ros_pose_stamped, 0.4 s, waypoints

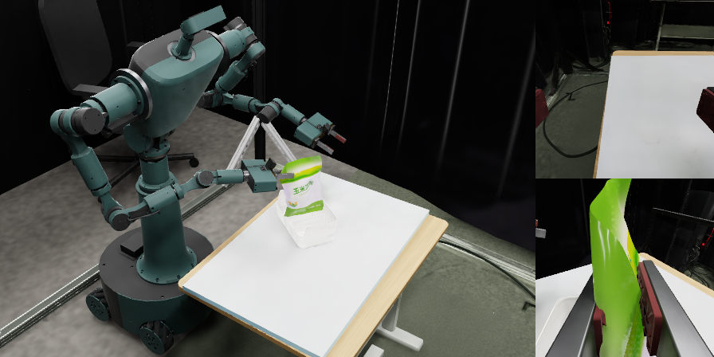R 403 78 228, 62 77 -14, 79 -61 8, 12. L 400 412 170, 95 -1 -32, -1 -100 1, 86. Camera 1255 -1296 1315, -46 68 -56, 83 56 0
right_pose: {position: {x: 0.4033, y: 0.0783, z: 0.2275}, orientation: {x: -0.667, y: -0.355, z: -0.601, w: 0.260}}
right_gripper: {position: 0.0119}
left_pose: {position: {x: 0.4003, y: 0.4119, z: 0.1705}, orientation: {x: 0.814, y: 0.000, z: 0.581, w: 0.006}}
left_gripper: {position: 0.0860}

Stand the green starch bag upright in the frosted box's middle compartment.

right_pose: {position: {x: 0.4052, y: 0.0767, z: 0.1839}, orientation: {x: -0.670, y: -0.353, z: -0.598, w: 0.264}}
right_gripper: {position: 0.0000}
left_pose: {position: {x: 0.3994, y: 0.4118, z: 0.1678}, orientation: {x: 0.814, y: -0.001, z: 0.581, w: 0.006}}
